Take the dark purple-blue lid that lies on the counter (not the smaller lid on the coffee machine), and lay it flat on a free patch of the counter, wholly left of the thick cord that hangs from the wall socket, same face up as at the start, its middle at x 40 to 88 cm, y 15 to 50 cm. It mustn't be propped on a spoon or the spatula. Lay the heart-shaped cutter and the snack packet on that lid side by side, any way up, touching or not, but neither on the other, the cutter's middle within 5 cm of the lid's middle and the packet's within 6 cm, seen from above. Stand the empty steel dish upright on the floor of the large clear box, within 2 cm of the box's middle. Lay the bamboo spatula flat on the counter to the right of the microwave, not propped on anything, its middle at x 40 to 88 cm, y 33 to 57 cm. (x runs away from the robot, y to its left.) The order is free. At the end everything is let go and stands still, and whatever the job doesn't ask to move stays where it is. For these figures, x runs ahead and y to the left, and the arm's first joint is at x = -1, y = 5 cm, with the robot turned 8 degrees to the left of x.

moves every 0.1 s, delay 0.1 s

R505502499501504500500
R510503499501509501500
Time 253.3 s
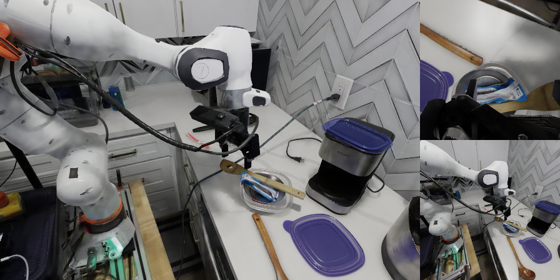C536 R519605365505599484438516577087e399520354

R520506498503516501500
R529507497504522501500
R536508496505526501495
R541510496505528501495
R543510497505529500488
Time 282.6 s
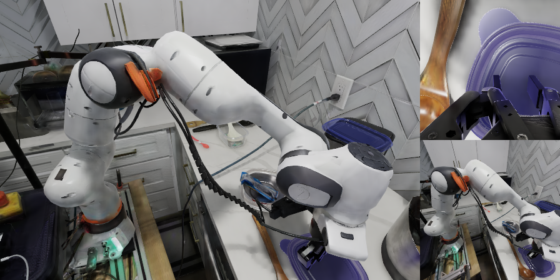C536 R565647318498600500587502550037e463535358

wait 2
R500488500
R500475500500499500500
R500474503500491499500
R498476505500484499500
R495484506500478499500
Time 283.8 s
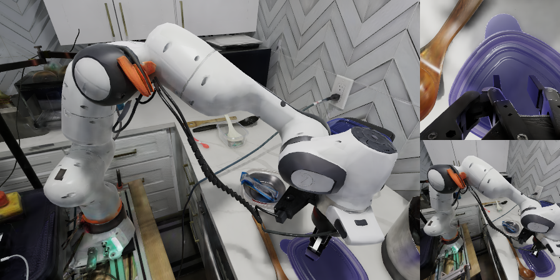C536 R566640322498600502563500577037e460534358

R492495507499473496500
R493495507499473496500
R493496507499472495500
R494496507499472495500
R494496507498472495500
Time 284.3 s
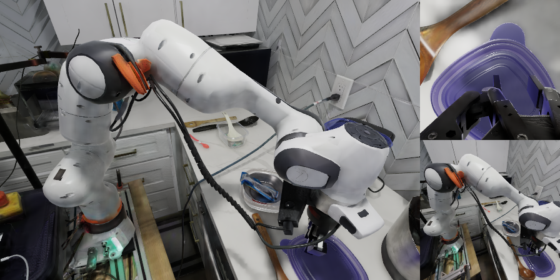C536 R564640326498600503533498594037e458532358

R495496506498472495500
R495496507498472495500
R495495507498472494500
R495495506498473494500
R494495506497473494500
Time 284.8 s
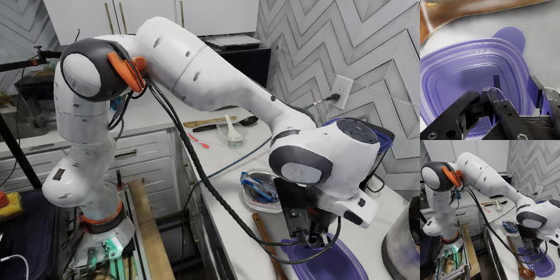C536 R563639330500600504495496600037e455531358

R494495506497473495500
R495496506497473495500
R495496505497477495500
R496496504497481495500
R496496501498487495500
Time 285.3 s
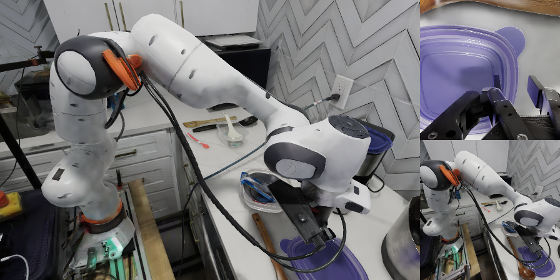C536 R562639332501600504467497594037e454529358

R497496499498492495500
R498496498498496496500
R498497498498498496500
R498497498498499496500
R498497498498499496500
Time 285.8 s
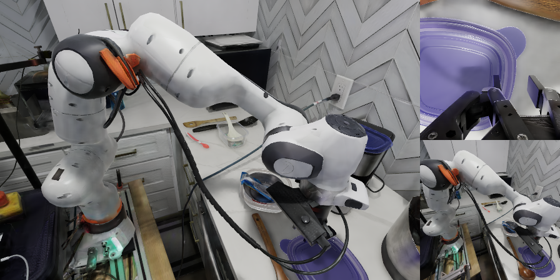C536 R562639333502600504460497591037e452529358

R497497498498499497500
R497497499
R499498500
hold
hold
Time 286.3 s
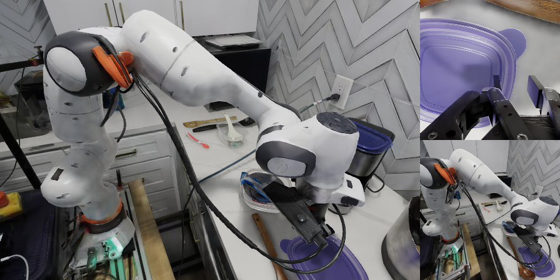C536 R561638333505600502459500591037e450528358

R501502499
R501502499
R502501499
R502501499
R502501499
R502501499
R502501499
R502501499
R502501499
R502501500
R502501500
R502501500
R502500500
R502500500
R502500500
hold
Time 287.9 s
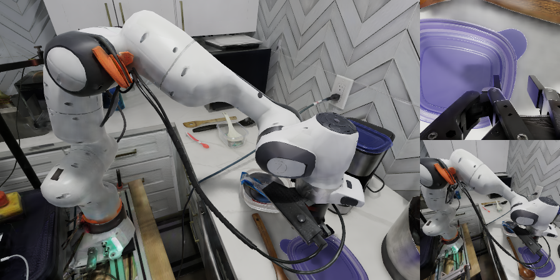C536 R561638332505600502459500591037e450528358

hold
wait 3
R500502500
R501505501
R501507501
R502509501
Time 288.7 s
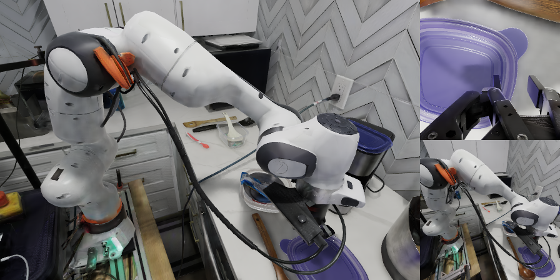C536 R562639332504600502459500591037e451528358

R503510501
R503509502
R502509502
R502509503
R502509503
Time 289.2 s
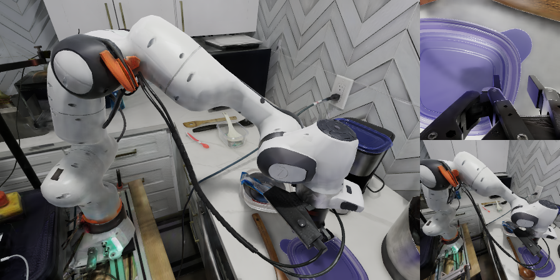C536 R562642332504600502459500591037e453529358

R501509503
R501510503
R501509503
R500509503
R500509504
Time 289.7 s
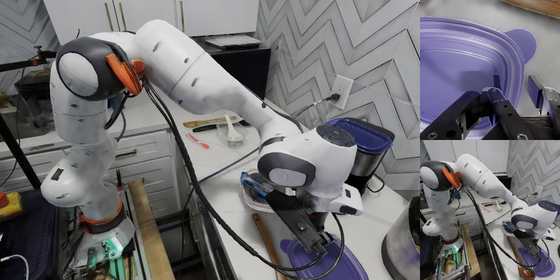C536 R563645332504600501459500591037e454530358

R500509504
R500509504
R499509504
R499510504
R498510505
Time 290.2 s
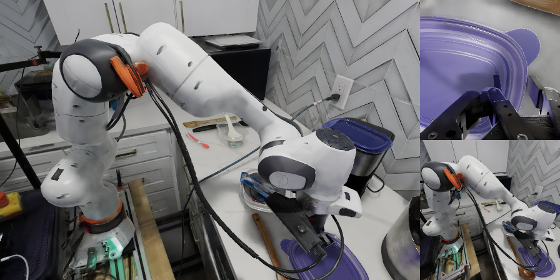C536 R563647332504600501459501591037e455531358

R498510505
R497510505
R497510505
R497510505
R497510505
R500500500500500500500
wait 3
R500500500500500500464
R500500500500500500464
R499500500500500500466
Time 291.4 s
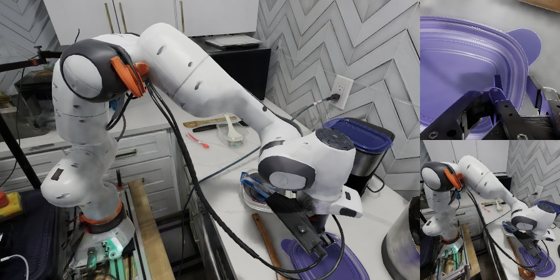C536 R564647332505600501459501591029e455531358

R498501500500500501477
R498501500500500501480
R498501500500500501480
R495489506500501501481
R492477513
R488465521
R484454527500502501490
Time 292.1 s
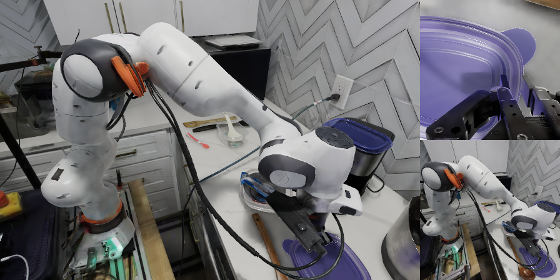C536 R564646333505600501459501591020e455530358

R485457520
R486466511
R487477502
R488485498
R489487497
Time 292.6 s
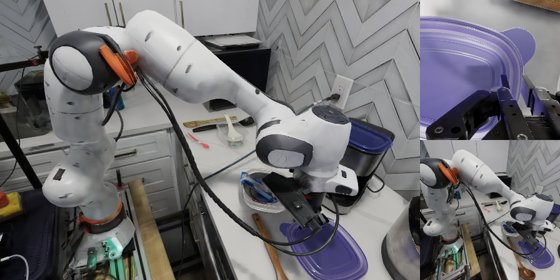C536 R563639340505600501461500592020e450527360

R491487497
R492486498
R494489499
R496493500
R498498500
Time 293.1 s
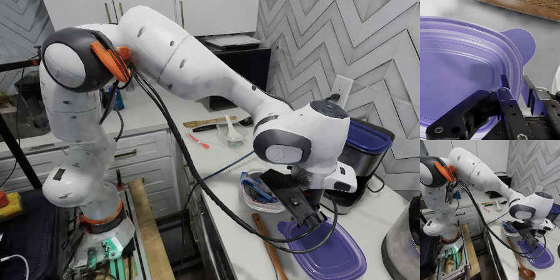C536 R560635339504600501461501592020e448526360

hold
R502503499
R502503499
R503502499
R503502499
R503502500
R503502500
R503502500
R504502500
R504501500
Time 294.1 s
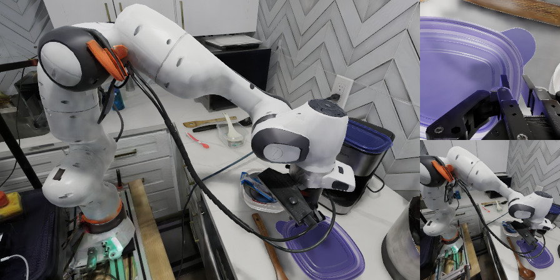C536 R559635339504600501461501592020e447526360

R504500500
R504499500
R504499500
R503499500
R502500500
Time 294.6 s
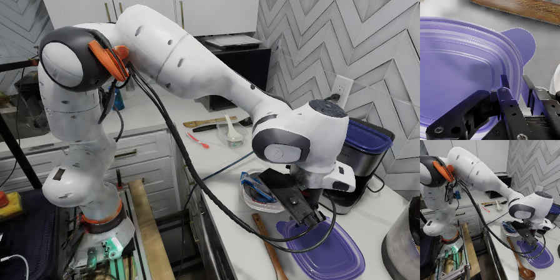C536 R560635339504600501461501592020e447526360

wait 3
R497491507
R494483514
R489474524
R483467531500502500490
R476464536
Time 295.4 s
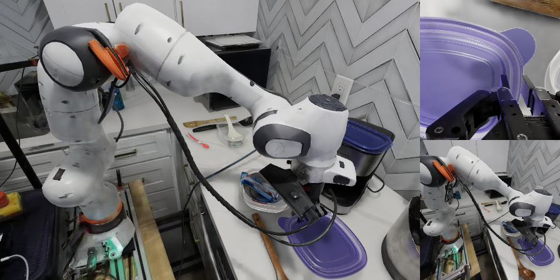C536 R561632343505600500461502592020e446525361

R471464539
R468468540
R466472540500502502490
R465477541
R465480541
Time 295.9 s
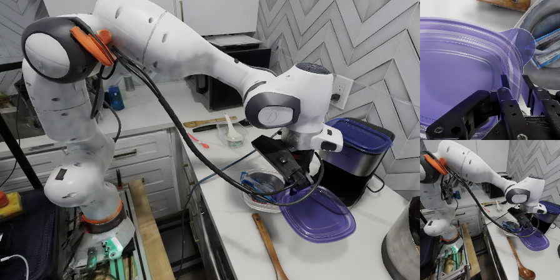C536 R557621357506600500462502593020e437522363

R465483542
R465484542
R465485542
R466486541
R467487541
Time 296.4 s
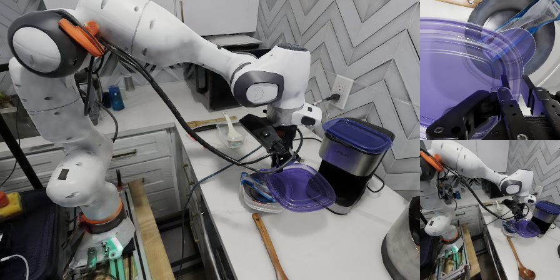C536 R551614373506600501463502593020e430520365

R468488541
R470488541
R471489541
R472489541499499502490
R473490541
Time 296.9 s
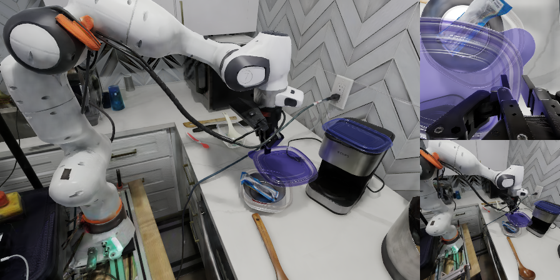C536 R545610391506600501463501593020e425519366

R475490540499498502490
R476489540
R478489540499498502490
R480488541
R482489542499498502490
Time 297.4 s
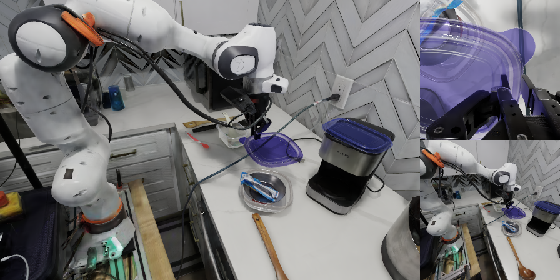C536 R540608408506600501460501592020e424519368

R484490542499497502490
R486491543499497502490
R488493543499497502490
R491495544499497503490
R492496544498497503490
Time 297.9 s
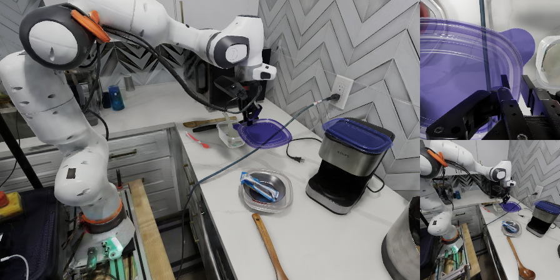C536 R535604425507600502456501590020e424520371

R494498544498496503490
R496498545498496503490
R498500545498495503490
R500501545498495503490
R503504545498494503490
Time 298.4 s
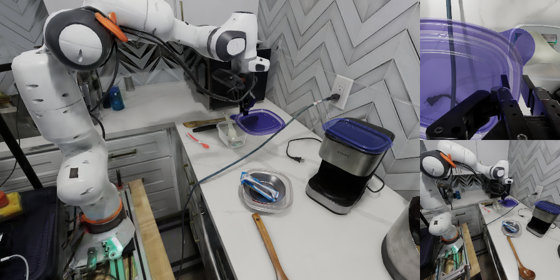C536 R534603443507600503451501587020e430521375

R505507545498494503490
R508510544498493503490
R511513543498492503490
R514517540497491503490
R517520538497491502490
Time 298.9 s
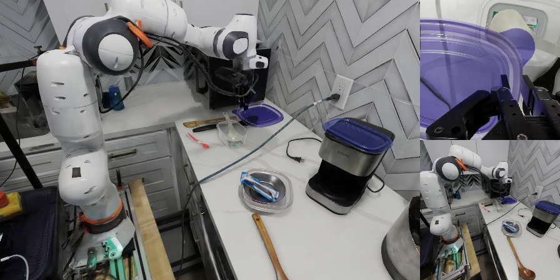C536 R537606460507600504444501583020e440526381

R519525535497490502490
R521528532498489502490
R523531528498488502490
R524533525498488502490
R523537522499489502490
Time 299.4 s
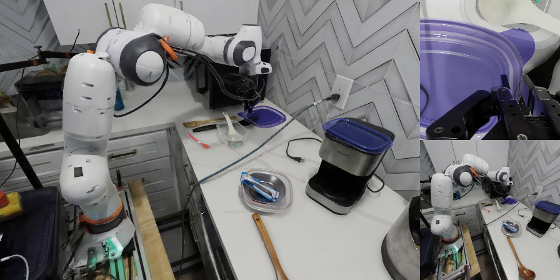C536 R545618472505600503434501576020e453535389

R520539520499490501490
R514543515499493500490
R509543510499494500490
R504531507499496500490
R500526503499497499490
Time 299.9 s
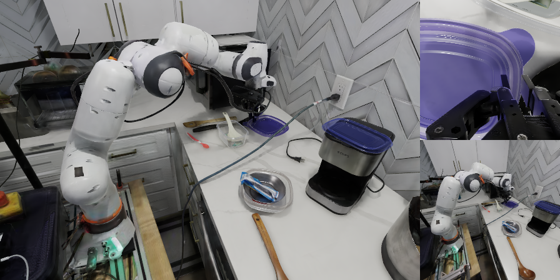C536 R551632475503600503430500572020e461542393

R498521501
R496520498
R494520496
R494516496
R494514496499499499490
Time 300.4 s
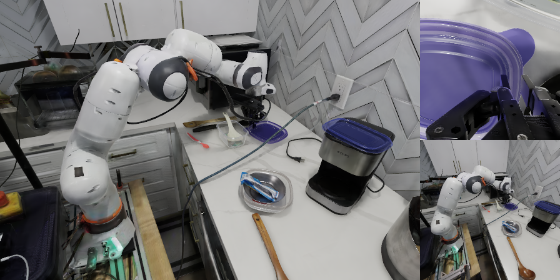C536 R551640476503600503430500571020e463545394

R495512496
R495511496
R494512497
R494512497
R494513497
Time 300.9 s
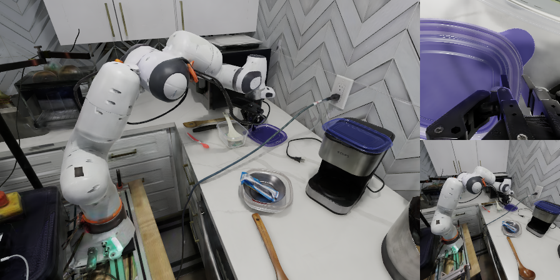C536 R551644476503600504430500571020e464545394

R495510497
R495507497
R495504497
R495503497
R495503497
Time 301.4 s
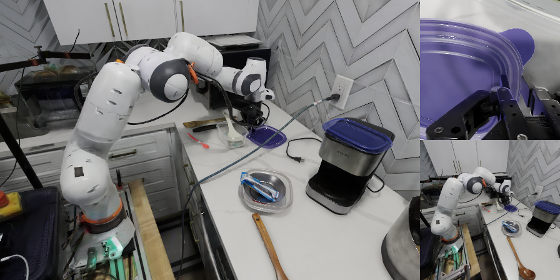C536 R551646476503600504430500571020e464546395

R495503497
R495503497
R494502497
R495501497
R495500498
R496500498
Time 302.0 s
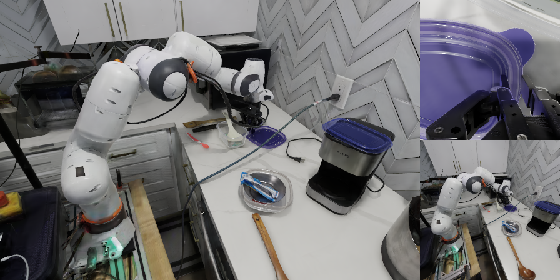C536 R550646475505600503429501571020e463545395

R498500498
hold
hold
hold
hold
R500500500500500501515
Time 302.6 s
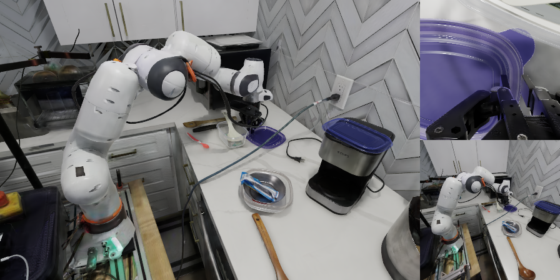C536 R550646475504600502429502571019e463545395

R500500500500500501515
R500500500500500501515
R500499501500500500508
R500499502
R500499502
